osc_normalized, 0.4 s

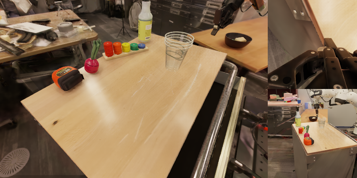R 458 -334 65, 10 50 -86, 38 78 50, 0. Camera 354 401 302, 46 -56 -69, -78 -63 -1

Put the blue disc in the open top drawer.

[0.317, 0.455, 0.373, -0.334, 0.190, -0.305, 0.99]
